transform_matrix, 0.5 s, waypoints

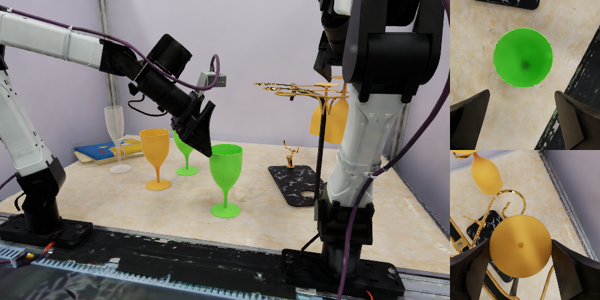R 360 -333 327, 79 -33 -51, -38 -92 0, 75. L 170 -12 187, 36 -67 -64, -88 -47 0, 86. Camera -473 -203 403, 92 20 -33, 22 -98 0
right matrix: 0.475 -0.383 0.793 0.360 -0.192 -0.924 -0.331 -0.333 0.859 0.004 -0.512 0.327; gripper: 0.075
left matrix: 0.299 -0.883 0.361 0.170 -0.570 -0.469 -0.674 -0.012 0.765 -0.004 -0.644 0.187; gripper: 0.086

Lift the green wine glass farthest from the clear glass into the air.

right matrix: 0.474 -0.383 0.793 0.400 -0.189 -0.924 -0.333 -0.306 0.860 0.008 -0.510 0.327; gripper: 0.065
left matrix: 0.304 -0.882 0.362 0.188 -0.574 -0.472 -0.669 -0.045 0.760 -0.005 -0.649 0.152; gripper: 0.087
